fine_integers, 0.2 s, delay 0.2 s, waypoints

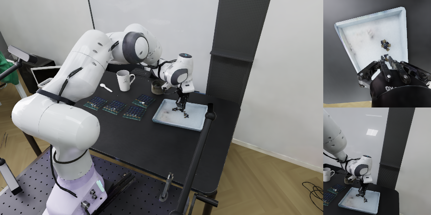R 688 -154 38, 0 0 -100, 99 -16 0, 24. Camera -285 -437 862, 71 31 -63, 39 -92 -1
68788,-15386,3764,23907,20343,-23,2352

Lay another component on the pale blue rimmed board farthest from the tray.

68953,-15455,3680,23971,20379,-84,60
